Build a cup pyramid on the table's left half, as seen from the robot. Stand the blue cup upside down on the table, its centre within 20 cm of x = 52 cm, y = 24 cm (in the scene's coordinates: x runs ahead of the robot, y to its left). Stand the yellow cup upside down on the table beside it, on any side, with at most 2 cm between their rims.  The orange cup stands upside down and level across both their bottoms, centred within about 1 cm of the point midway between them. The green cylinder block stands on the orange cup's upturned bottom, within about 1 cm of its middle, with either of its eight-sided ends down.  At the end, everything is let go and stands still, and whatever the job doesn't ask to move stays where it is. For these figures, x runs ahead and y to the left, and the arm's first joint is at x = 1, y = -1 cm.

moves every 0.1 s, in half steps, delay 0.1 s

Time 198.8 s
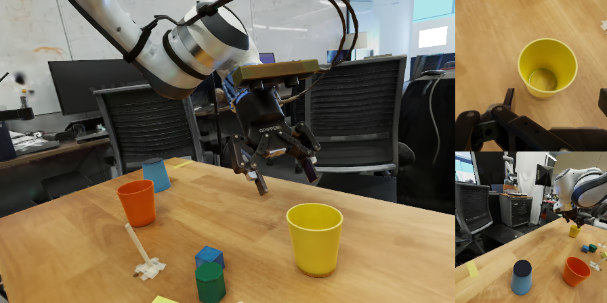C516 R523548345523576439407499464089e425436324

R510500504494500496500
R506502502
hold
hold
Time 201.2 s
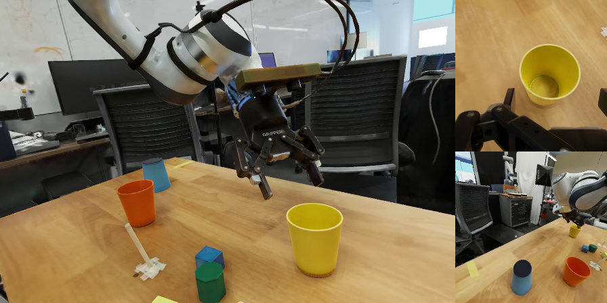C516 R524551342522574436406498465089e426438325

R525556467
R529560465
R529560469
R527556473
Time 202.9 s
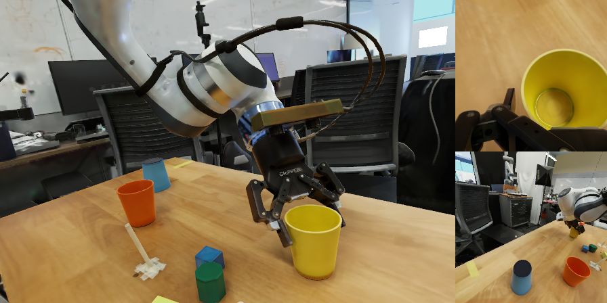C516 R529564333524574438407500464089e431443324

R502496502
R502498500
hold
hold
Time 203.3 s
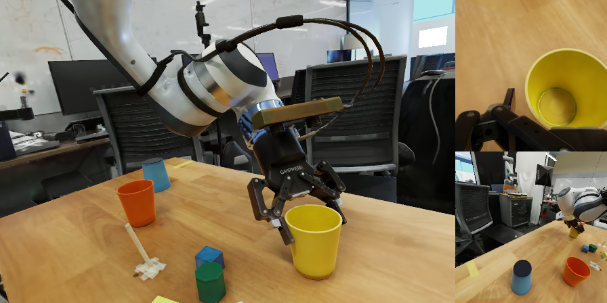C516 R529563334524574437407500464089e430443324

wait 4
R498498500500500502460
R498498500500500502460
R498498500500500502460
R498498500500500502460
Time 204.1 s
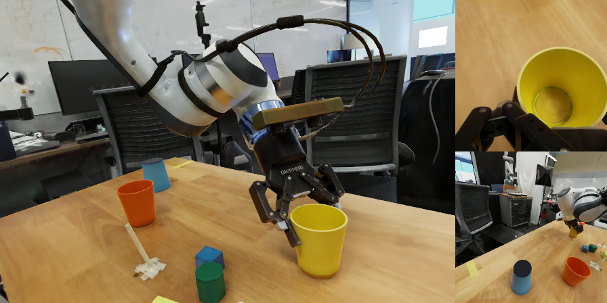C516 R529563334524574438407500464075e431443324

R496488500500500502460
R496478500500500502460
R494460502502500504490
R492444506504498504490
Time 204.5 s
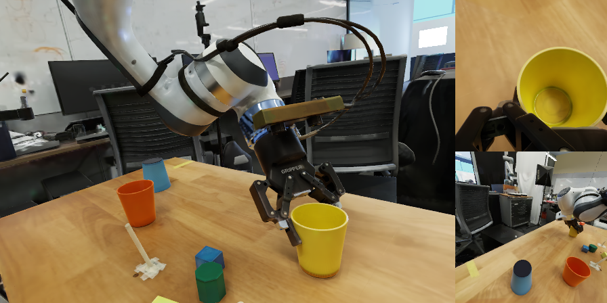C516 R530562334525574437407501464074e430442324

R483442527518496509490
R471446545531492517490
R458466565547488525490
R452484579557484528490
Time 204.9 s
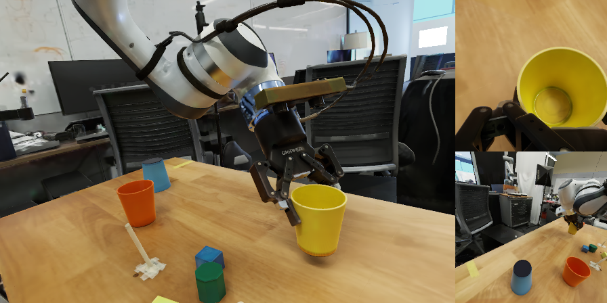C516 R530556340522581446408500462074e429439321

R450496583563484530490
R448502586563482530490
R451502587563482530490
R451502589563482530490
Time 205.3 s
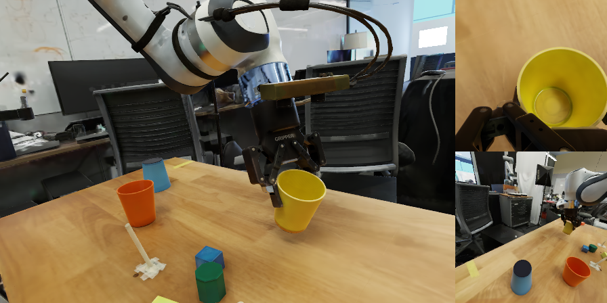C516 R524557353511596474411498455074e430434313

R453500591563482530490
R455498591561482530490
R457500593561482532490
R461504595561482532490
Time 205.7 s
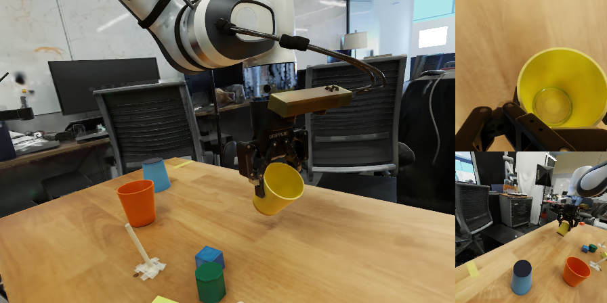C516 R517557367495600503415497448074e434435306

R467508597559484534490
R471508599559484536490
R473506601557484538490
R475504603557484540490
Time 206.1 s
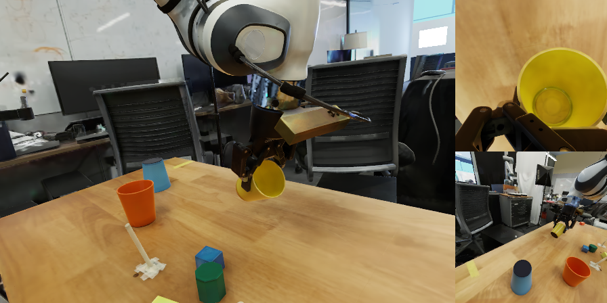C516 R511558380476593529419498441074e440441301

R481512593551486535490
R484518582547488531490
R494532558535490521490
R497542540524494515490
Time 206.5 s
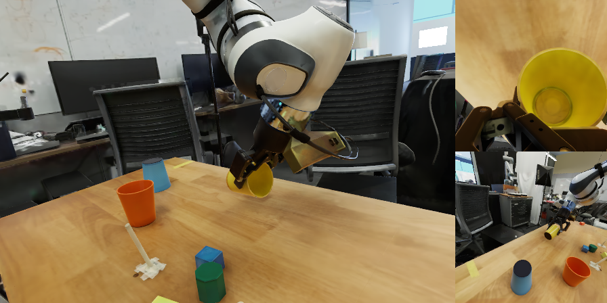C516 R507562391460580545424498436074e447452299

R503540526516496508490
R503532518510498506490
R502516514508498504490
R500506512506498502490
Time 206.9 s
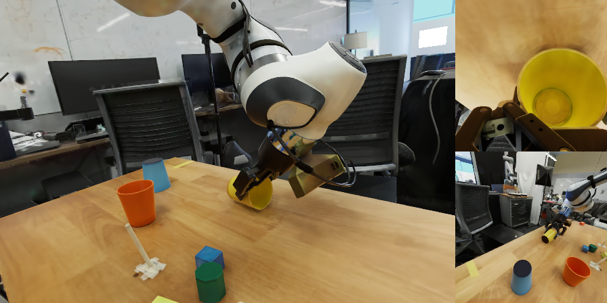C516 R507568393457577548424498435074e450460299

R498506510
R498506510
R498504508502498498490
R500502508500498496490
R504496504490498488515
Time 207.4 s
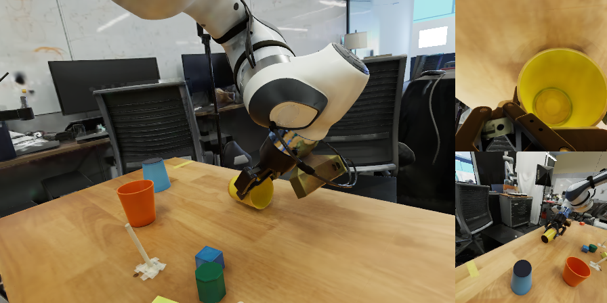C516 R508568393457576548424498435074e450461299

R510490502479498479515
R512488500467498467515
R508484498457500459507
R498482494451500455500
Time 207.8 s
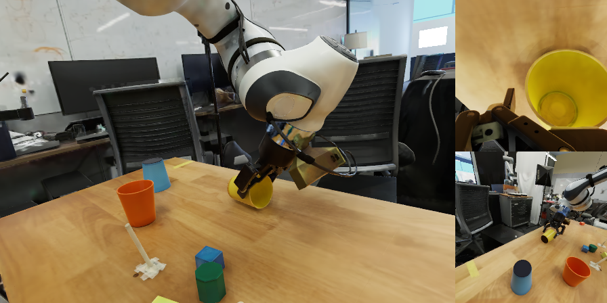C516 R510568395465584540425500434089e447457304

R492484490447502456500
R490486484447502454500
R491488482449502453500
R493490482451502453500
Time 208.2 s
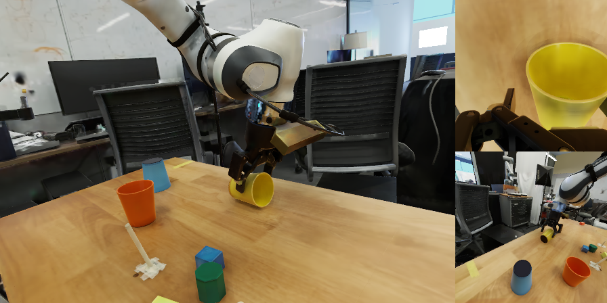C516 R509567396481596519426499433089e441450314

R493490482453504455500
R493490482453504455500
R496492484455502453500
R496494486455502455500
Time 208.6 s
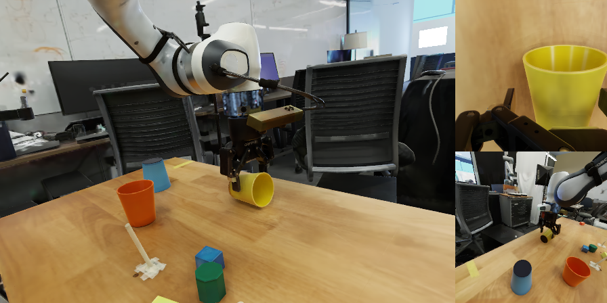C516 R509568396505599491425498433089e431446326

R494494486455502455500
R493496482455502457500
R498498484455502457500
R502504484455502457500
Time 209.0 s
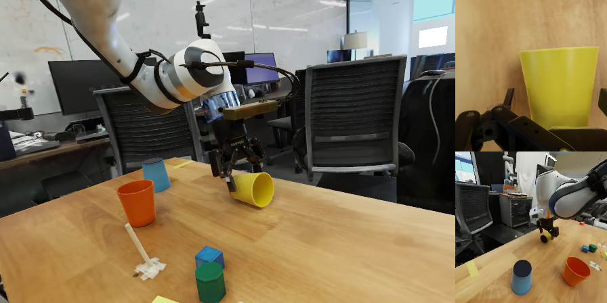C516 R507568395526591469426498433089e423448337

R508506488455502455500
R512506492459502459500
R514506496461502461500
R516504498473502471500
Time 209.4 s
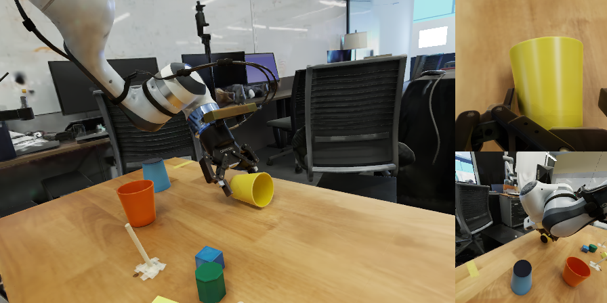C516 R506569393542575450425498434089e417453345

R516502500481502479500
R516498500492502486500
R516494500496502492500
R512492498498502494500
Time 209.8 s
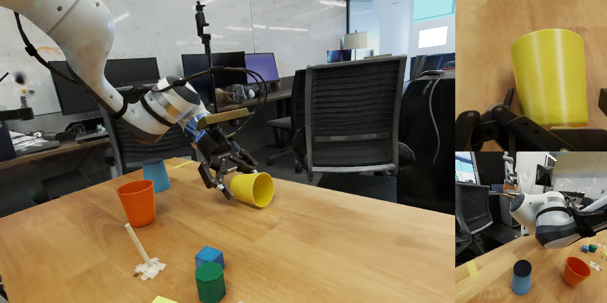C516 R507570393547568445425498434089e414459350

R508492498
R504496500
R500500500
hold
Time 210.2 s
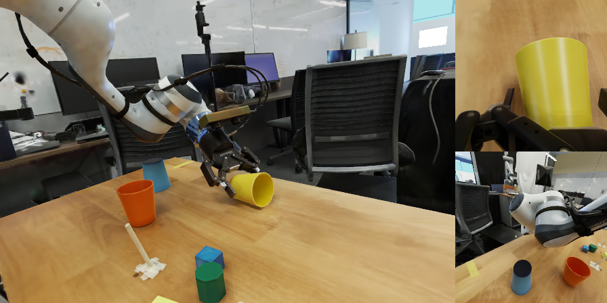C516 R509569393548567444425499434089e414459350

R498502500
hold
hold
hold
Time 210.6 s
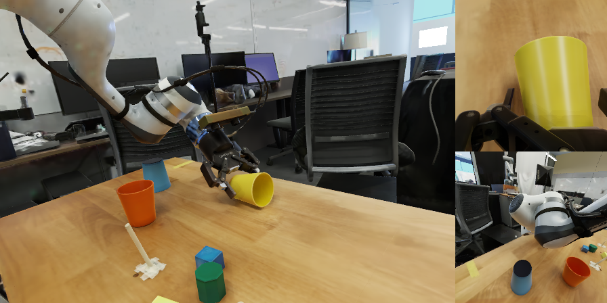C516 R508569393549567444425499434089e414459350

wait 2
R500500498500500500460
R500500498500500500460
R500500498500500500460
R498498498500500500460
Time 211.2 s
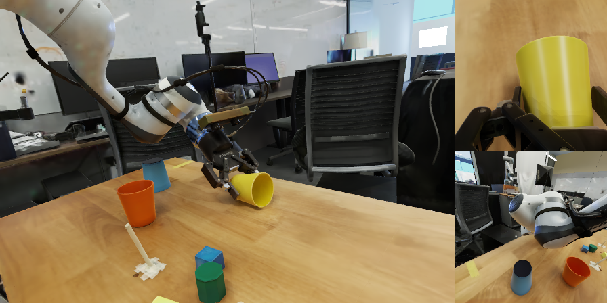C516 R509569393549567444425500434069e414459350

R498490500500500500460
R498480500500500500460
R496460502502500502460
R492442502504498504490
